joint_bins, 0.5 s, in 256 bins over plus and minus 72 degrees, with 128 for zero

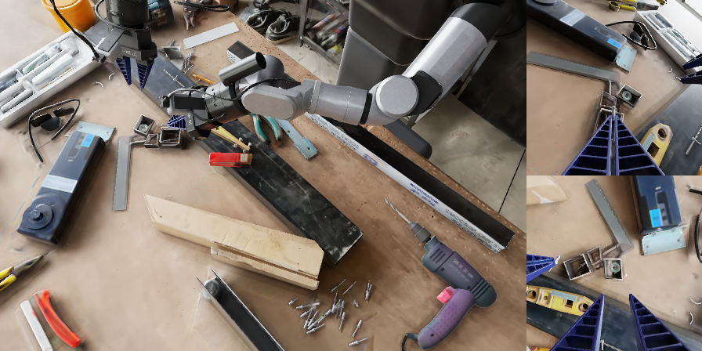R joints -77 -55 41 -54 -81 79 -102, 579 -277 135, 37 24 -90, 44 -90 -6, 34. L joints -72 17 -50 -64 45 40 53, 575 -152 96, 59 -59 -55, -51 -80 31, 6. Camera 788 435 959, -30 -34 -89, -75 66 -1

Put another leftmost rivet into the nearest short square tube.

128 128 128 128 128 128 128 82 129 118 125 147 132 115 138 0
